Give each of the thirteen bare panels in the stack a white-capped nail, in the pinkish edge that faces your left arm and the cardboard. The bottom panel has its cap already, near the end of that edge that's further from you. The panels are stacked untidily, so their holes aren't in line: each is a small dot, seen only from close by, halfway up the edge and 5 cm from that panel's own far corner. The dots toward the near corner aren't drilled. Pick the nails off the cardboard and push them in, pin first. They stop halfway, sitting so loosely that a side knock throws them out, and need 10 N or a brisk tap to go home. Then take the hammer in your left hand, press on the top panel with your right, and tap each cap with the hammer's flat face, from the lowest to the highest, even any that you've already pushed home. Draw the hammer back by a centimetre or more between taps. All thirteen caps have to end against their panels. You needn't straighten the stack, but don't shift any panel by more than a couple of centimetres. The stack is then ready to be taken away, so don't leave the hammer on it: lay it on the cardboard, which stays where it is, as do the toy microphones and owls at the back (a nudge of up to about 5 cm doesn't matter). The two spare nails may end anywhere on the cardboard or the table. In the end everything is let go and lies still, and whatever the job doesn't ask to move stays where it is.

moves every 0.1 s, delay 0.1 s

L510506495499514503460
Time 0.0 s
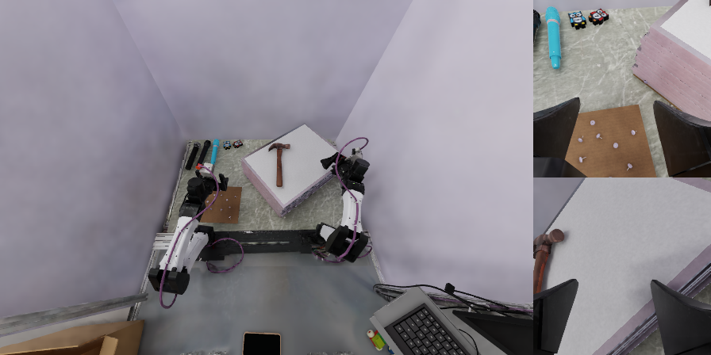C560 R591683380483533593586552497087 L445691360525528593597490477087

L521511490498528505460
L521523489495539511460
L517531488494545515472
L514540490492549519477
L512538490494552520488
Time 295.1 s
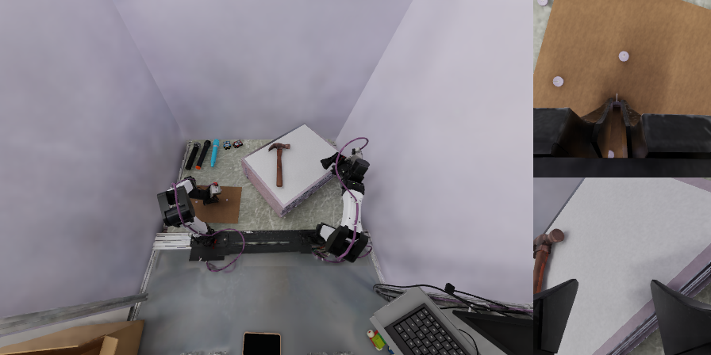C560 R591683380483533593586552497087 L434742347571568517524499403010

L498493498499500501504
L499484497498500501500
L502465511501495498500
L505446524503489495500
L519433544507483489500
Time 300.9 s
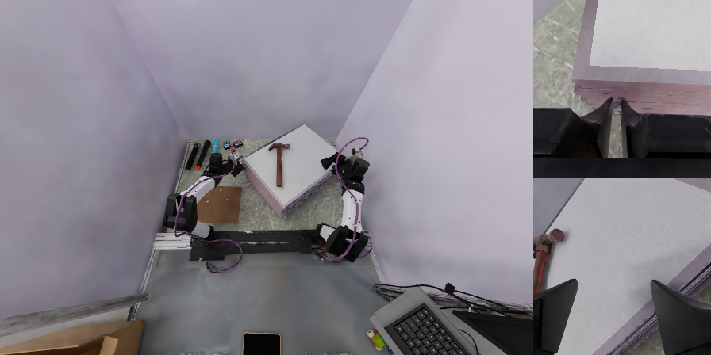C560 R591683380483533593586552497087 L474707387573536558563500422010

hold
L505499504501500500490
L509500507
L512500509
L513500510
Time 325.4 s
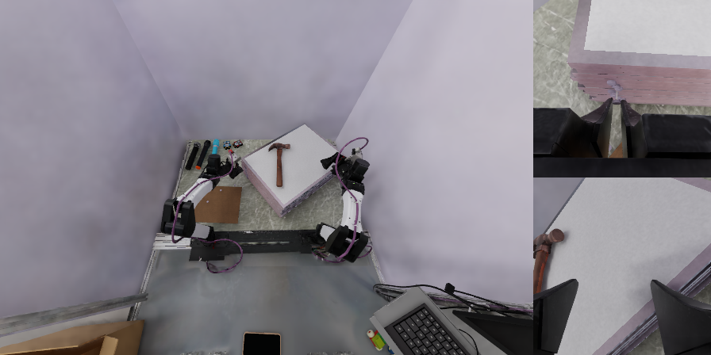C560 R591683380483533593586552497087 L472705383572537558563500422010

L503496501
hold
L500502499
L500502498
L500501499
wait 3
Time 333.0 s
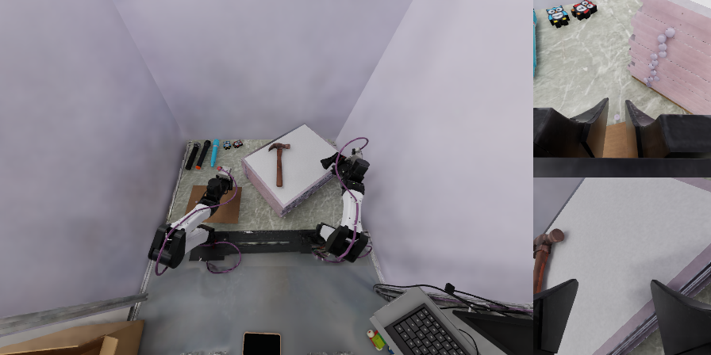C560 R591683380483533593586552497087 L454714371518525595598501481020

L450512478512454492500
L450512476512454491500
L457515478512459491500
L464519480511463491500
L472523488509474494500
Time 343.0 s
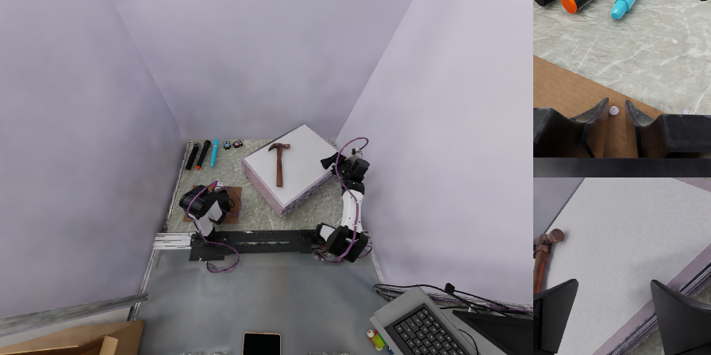C560 R591683380483533593586552497087 L434738367463521590592498538020

L498506497496500502500
L499504498
hold
hold
hold
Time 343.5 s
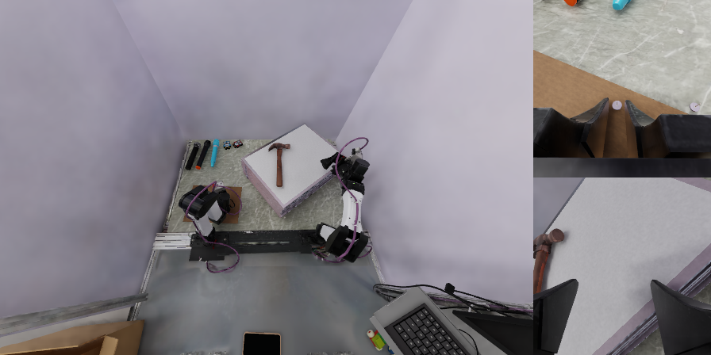C560 R591683380483533593586552497087 L433740366462524590592501538020

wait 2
L500499500500500500495
L500499501500500500495
L500499500500500500495
L500499500500500500495
L500499500501500500495
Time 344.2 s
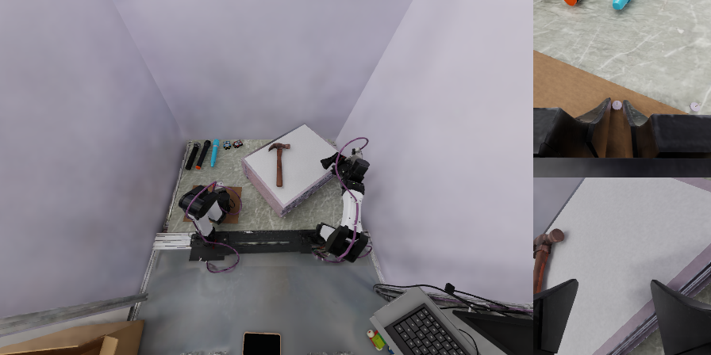C560 R591683380483533593586552497087 L433740366462524590592501538014

L500500500500500500495
L500500500500500500495
L500500500500500500495
L500500500500500500495
hold
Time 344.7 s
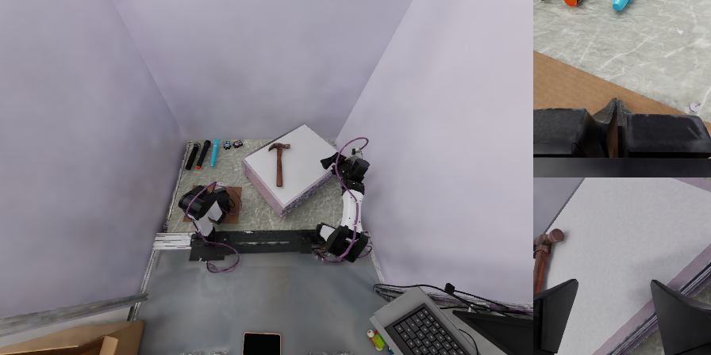C560 R591683380483533593586552497087 L433740366462524590592501538000

hold
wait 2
L501497499499500500508
L501494499498501500500
L503491499495503499500
L504492499493504497500
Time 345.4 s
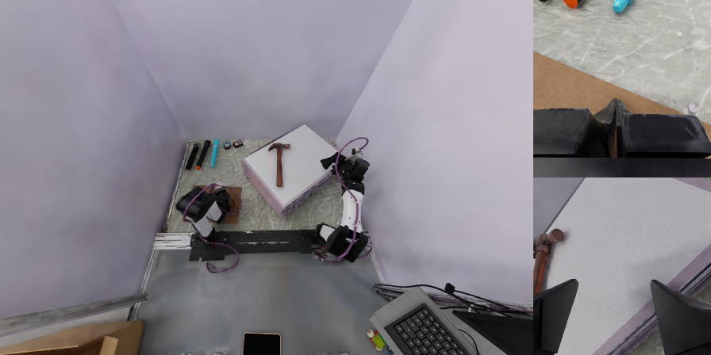C560 R591683380483533593586552497087 L434737366463523590593500538000

L505499497487506497500
L504508495483507497500
L504517492477509498500
L505521490474511497500
L506522488471512497500
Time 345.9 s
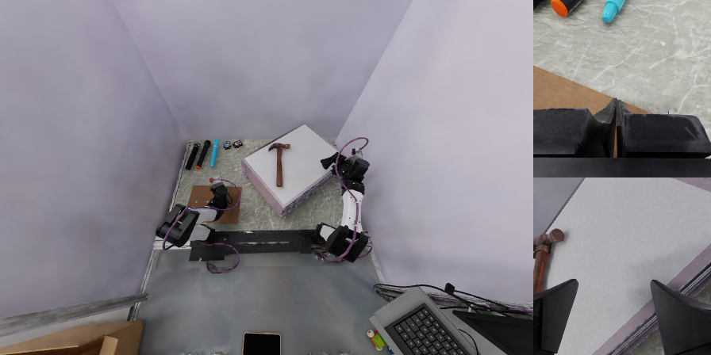C560 R591683380483533593586552497087 L435731368471534590595496532000

L508520487469514495500
L509519486466515495500
L508519484464516495500
L508517482461517495500
L507518479458519496500
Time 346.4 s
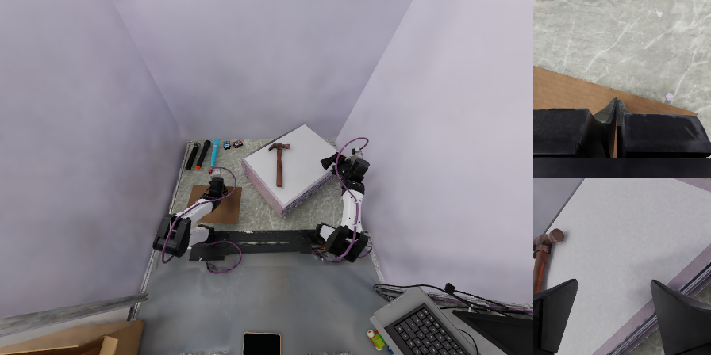C560 R591683380483533593586552497087 L437731369486561578598496520000

L506519477455520498500
L506519475453520499500
L505517473452520500500
L504514472451520501500
L502511470450519502500
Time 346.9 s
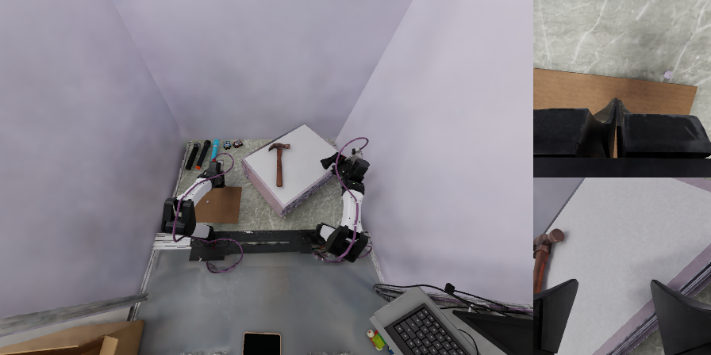C560 R591683380483533593586552497087 L438733369499590544600500503000

L501509468450519503500
L500506467449519505500
L499504465448519507500
L501502466449519508500
L502501466450518509500
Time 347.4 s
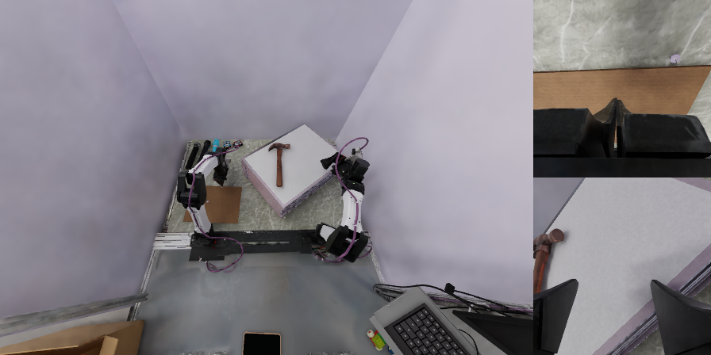C560 R591683380483533593586552497087 L439735370497600496599502484000

L503507469461514507500
L501513474472510505500
L496514473481506504500
L494513477486504503500
L494513480488504502500
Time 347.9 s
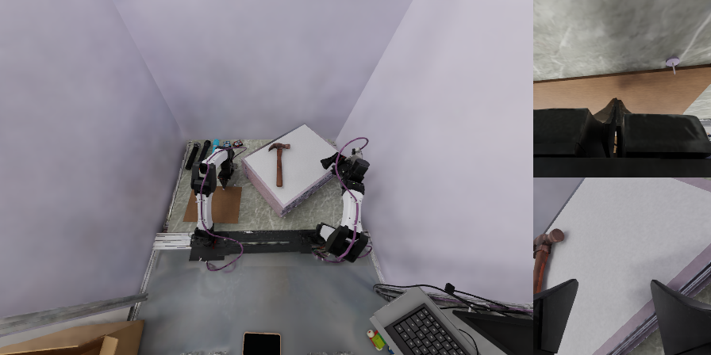C560 R591683380483533593586552497087 L441740367492596472597501474000

L495515479488503502500
L495515479488503502500
L495513479488503502500
L495510481489503502500
L496508482490503502500
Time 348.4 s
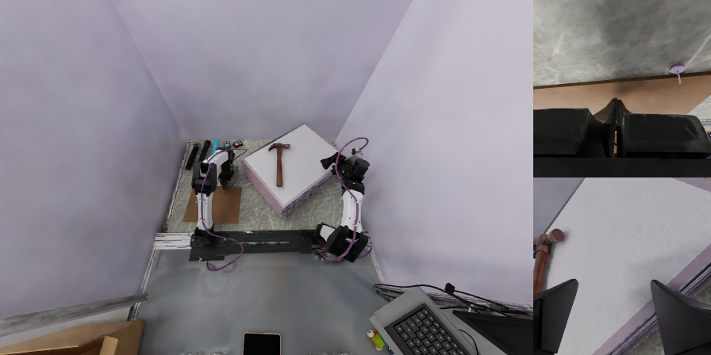C560 R591683380483533593586552497087 L441742366491595469596500473000

L496507482490503502500
L496506483490503502500
L496506482490503502500
L496506482490503502500
L496505483491502502500
L497501487493502501500
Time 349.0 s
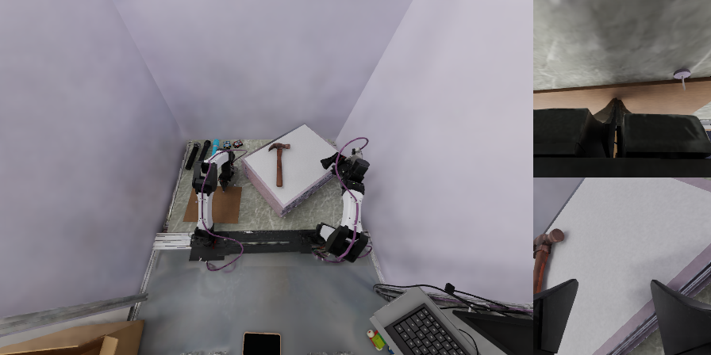C560 R591683380483533593586552497087 L440744364490593465596500472000

L498499491496501501500
L499499494
L500499497
hold
hold
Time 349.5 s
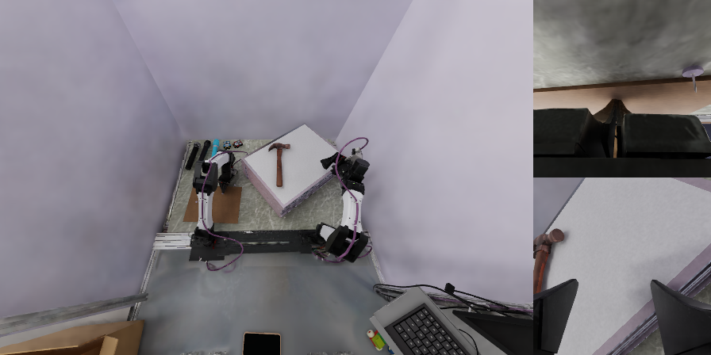C560 R591683380483533593586552497087 L440744361488592461596500471000

hold
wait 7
L501499501500500500528
L500499501500500500528
L500499501500500499522
hold
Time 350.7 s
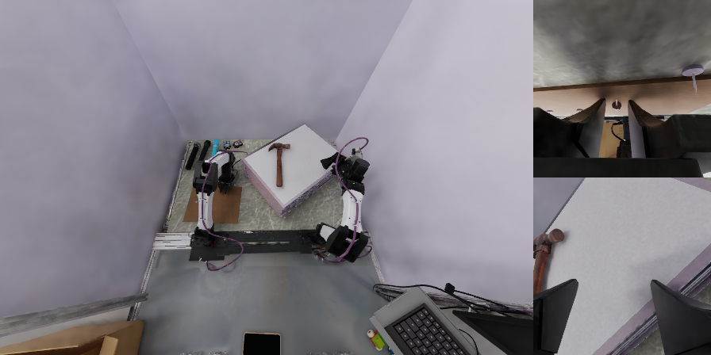C560 R591683380483533593586552497087 L440744361488591461596500471028

L501500502
L501500502
L501500502
L500494501
L500488500
L502484510506500498500
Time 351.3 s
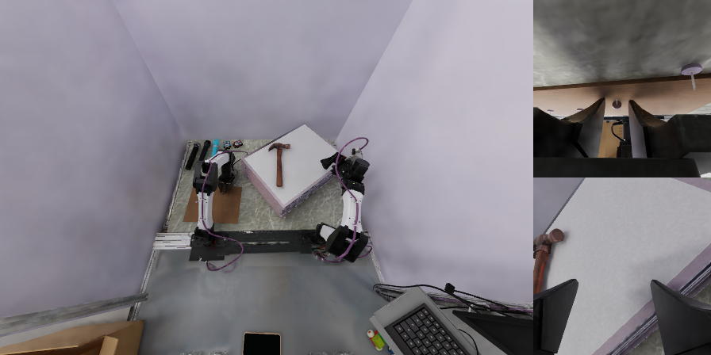C560 R591683380483533593586552497087 L440743362488591461596500471028

L505480522513500497500
L505478525527500493500
L505474525538501489500
L503471518546501486495
L503472517549502485495
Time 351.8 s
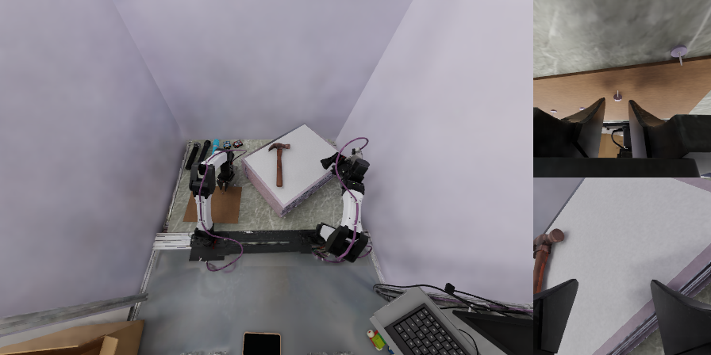C560 R591683380483533593586552497087 L441737363493598482595501470028

L502479518551501484495
L502484519551501484500
L502483519552502484500
L504477522555503483500
L503476520555503484500
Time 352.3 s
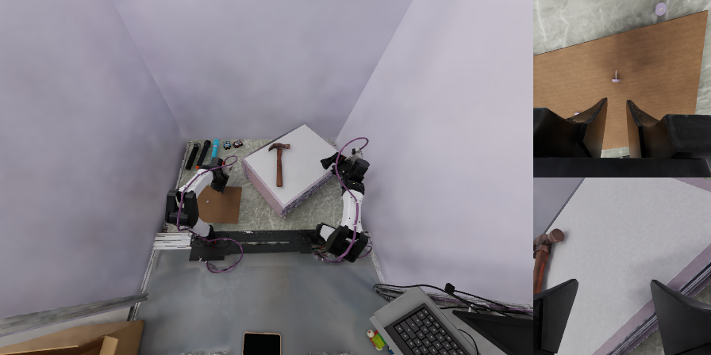C560 R591683380483533593586552497087 L439732357510594531596500471023

L501476517555502485500
L500489517544501489500
L500501519533500493500
L503511522520501496500
L504517520512501497500
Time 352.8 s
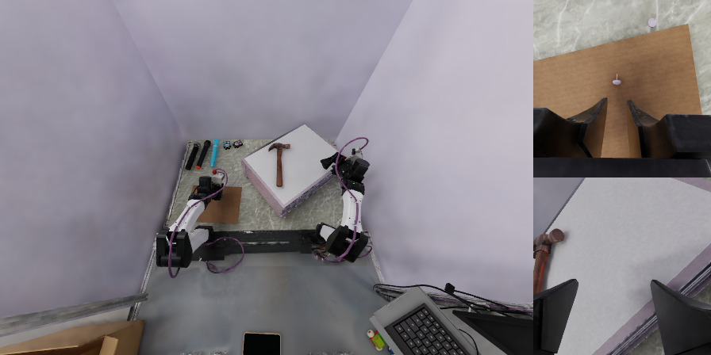C560 R591683380483533593586552497087 L438734355518575564596500472023

L504512518508501498500
L503507515508501498500
L503499515509501498500
L503495514509501498500
L503494513509501498500
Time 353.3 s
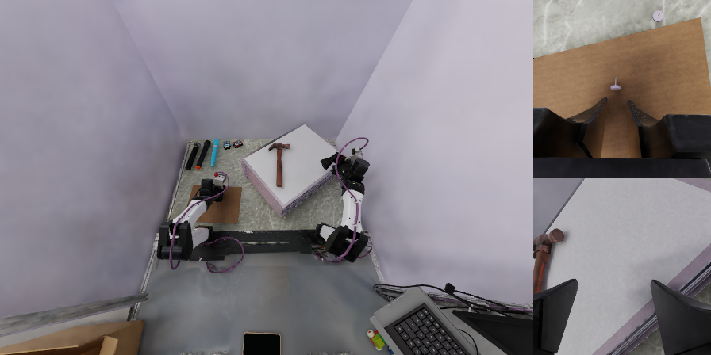C560 R591683380483533593586552497087 L438740355519576563596500472023

L503494512509501498500
L503494512509501498500
L503494511508501498500
L502494511508501499500
L501492511507500499500
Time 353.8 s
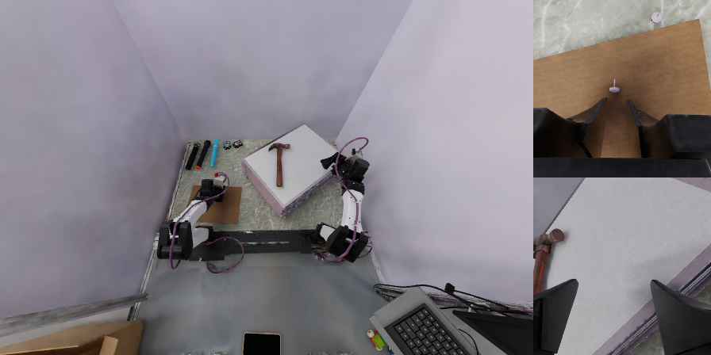C560 R591683380483533593586552497087 L439741356520574564596499471023

L501492510506500500500
L500494508505500500500
L500496505503500500500
L500498502
hold
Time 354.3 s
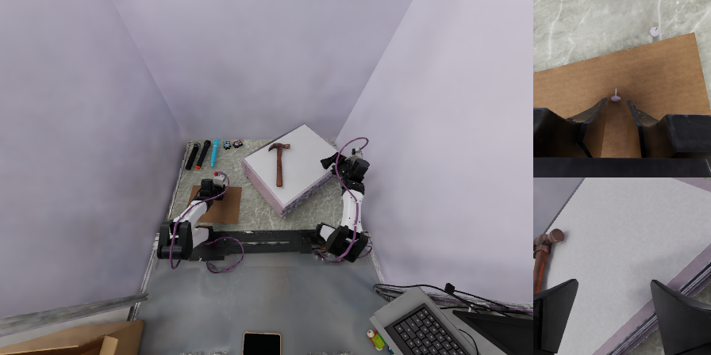C560 R591683380483533593586552497087 L439739359521570568596500471023

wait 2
L499505500
L499510501
L499512501
L499512502
L499507502
